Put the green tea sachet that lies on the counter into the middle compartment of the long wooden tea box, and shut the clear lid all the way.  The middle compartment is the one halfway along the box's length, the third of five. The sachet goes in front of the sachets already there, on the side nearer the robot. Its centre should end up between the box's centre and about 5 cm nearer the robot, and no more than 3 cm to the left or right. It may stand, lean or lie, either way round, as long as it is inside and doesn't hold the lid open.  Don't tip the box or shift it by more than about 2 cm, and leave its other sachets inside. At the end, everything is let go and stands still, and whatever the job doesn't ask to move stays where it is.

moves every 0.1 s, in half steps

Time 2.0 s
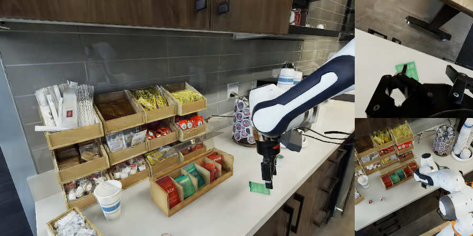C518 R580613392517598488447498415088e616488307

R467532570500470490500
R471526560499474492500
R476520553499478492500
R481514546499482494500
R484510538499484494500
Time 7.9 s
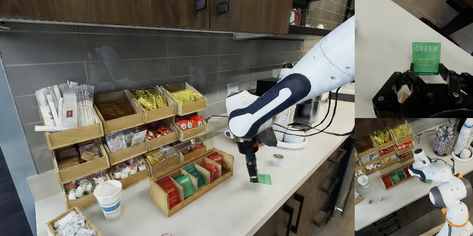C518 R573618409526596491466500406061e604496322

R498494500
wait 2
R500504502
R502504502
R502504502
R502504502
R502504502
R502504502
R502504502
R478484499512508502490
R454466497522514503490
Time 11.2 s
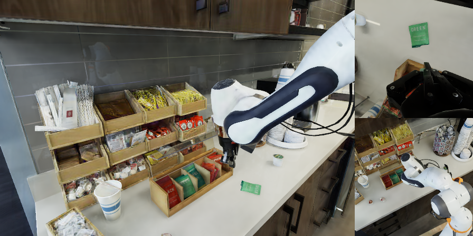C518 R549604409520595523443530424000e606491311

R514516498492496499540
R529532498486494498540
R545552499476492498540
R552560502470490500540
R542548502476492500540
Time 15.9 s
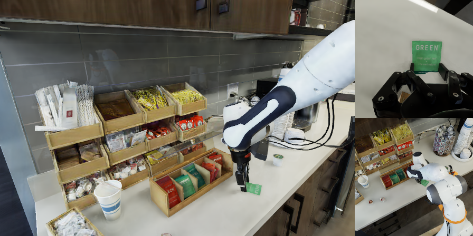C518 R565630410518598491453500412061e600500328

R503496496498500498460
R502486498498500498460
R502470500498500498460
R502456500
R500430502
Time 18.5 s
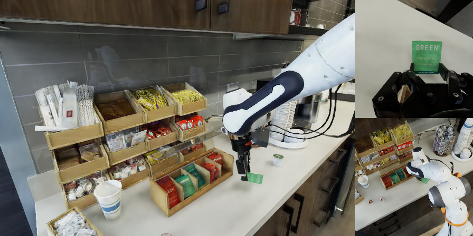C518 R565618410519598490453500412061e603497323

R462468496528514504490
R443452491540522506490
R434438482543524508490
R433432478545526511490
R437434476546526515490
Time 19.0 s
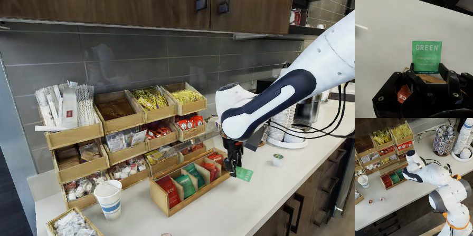C518 R553611410517598511442519421061e603494316

R440440479546526517490
R440446479546526519490
R442452479543526521490
R440456479543526523490
R440460479541524524490
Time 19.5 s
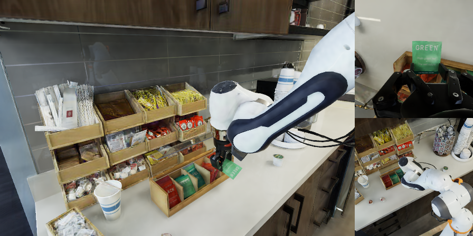C518 R541602409513592537428534439061e606490309

R440462479541524524490
R442464479541522526490
R444466480538520528490
R460476482527514522490
R466478483525514522490
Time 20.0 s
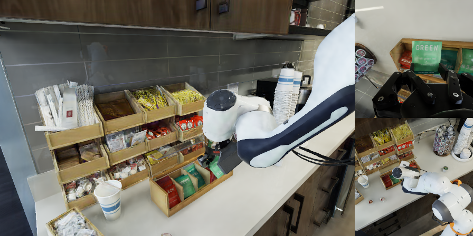C518 R530597407508582557417537458061e606489306

R470480485523512522490
R470480485523510520490
R478484485516506517490
R480486485512506514490
R484488487512506514490
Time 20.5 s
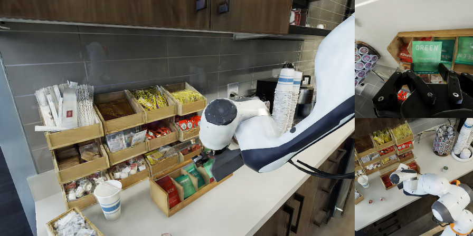C518 R525595407505574567412534468061e606489305

R482488487514506514490
R482488487514506514490
R482490487514506514490
R488492488511504510490
R494494489507504505490
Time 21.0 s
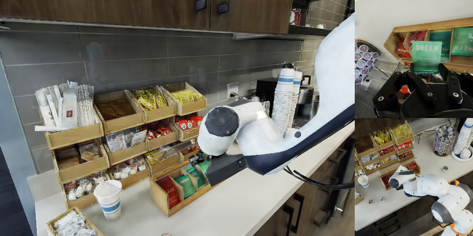C518 R522594406501569573408530473061e605489305

R500498490
R501498492
R501498492
R501498492
R501500492
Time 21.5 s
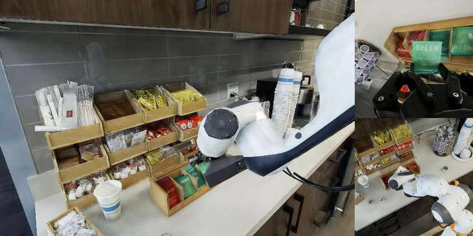C518 R522593406502568573408530475061e605489305

R503500494
R504498499
R506496501
R506496501
R504496501
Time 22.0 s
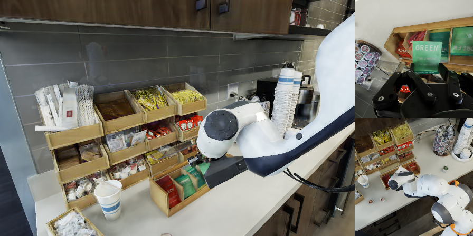C518 R522594405502568574408530475061e605489305

hold
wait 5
R491510505
R486518510
R480526515
R474534522
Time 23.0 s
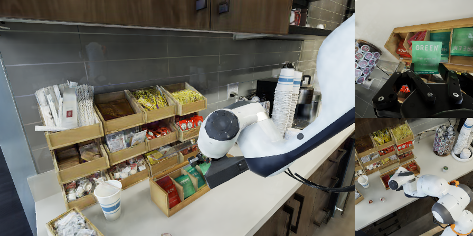C518 R522594405502568574408530475061e605489305

R470540528
R463540533
R458542534
R456542534
R456540534
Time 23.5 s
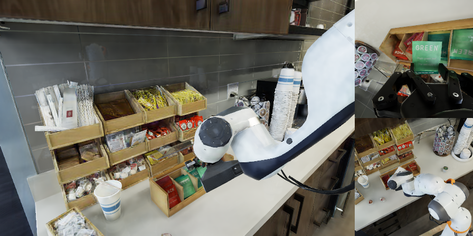C518 R520599408503568574408531475061e601492308

R459538532
R461534529499498504490
R466530527495492507490
R468528528492486511490
R474522526495488509490
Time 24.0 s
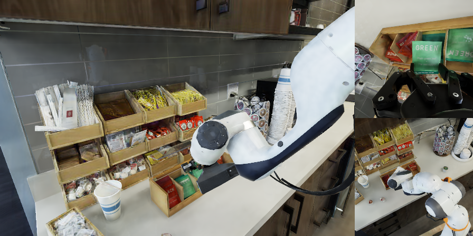C518 R516603410498569572408528471061e598494311

R478520525490480513490
R479518521487472518490
R479520519483464522490
R487520520483462522490
R494520515486472514490
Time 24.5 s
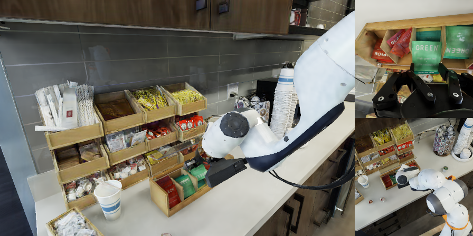C518 R514604413477573564412513454061e600494315

R492518511493482507490
R487514506496490501490
R487514504
R487512506
R487512506
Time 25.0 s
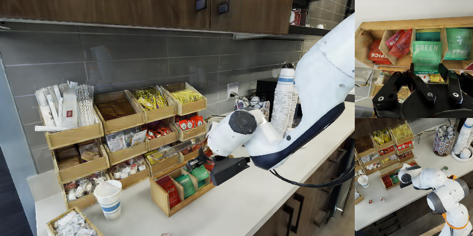C518 R514605412473574561415511449061e600495317

R489510508
R491506509
R493502509
R495500505
R496498501
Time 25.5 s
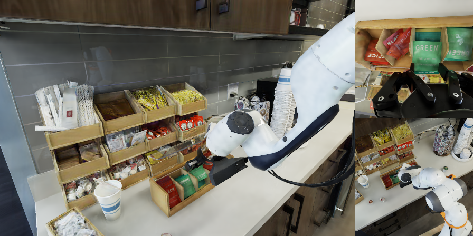C518 R513606414472575560415510448061e599496318

hold
hold
hold
R504500499
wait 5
R502500498500500500516
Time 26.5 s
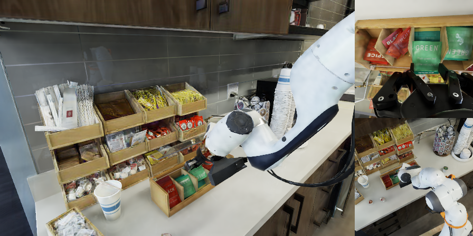C518 R512606414472575560415510448061e599496318

R502500498500500500516
R502500498500500500516
R502500498500500500509
hold
hold
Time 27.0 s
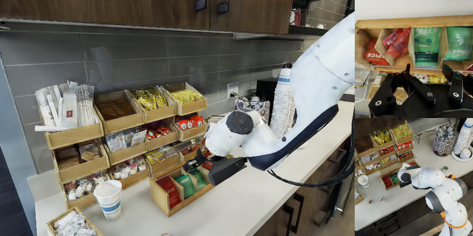C518 R512606414472575560415510448076e599496318

hold
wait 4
R512474486503492490500
R524452473505484481500
R534430465506476471506
R538418459506472462506
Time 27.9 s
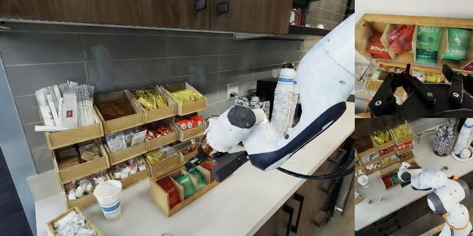C518 R514601412473576560421518442078e602493315

R540420460506470458509
R538428463505468456500
R532440472503466456506
R525450482503466456500
R518458491500464458500
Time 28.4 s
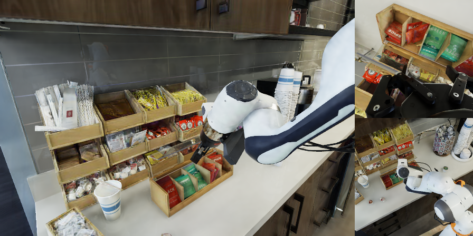C518 R518588408481579558442538428088e609489305

R509464497500464458500
R501468504498464457500
R492468511498464459500
R486472514498464459500
R479474517496462459500
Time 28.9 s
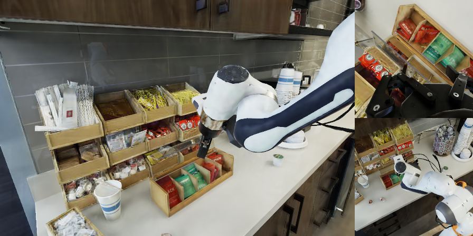C518 R519582409488582556471551419088e610488304

R475480518496462461500
R468486522494462461500
R466494523491462462500
R462496525491462462500
R460498526490460462500
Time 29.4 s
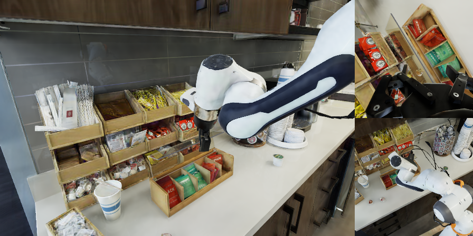C518 R518578412495585553503553415088e607489306

R460498526490460462500
R460500526487460464500
R460500526487462464500
R465502521490472474500
R465504519489474478500
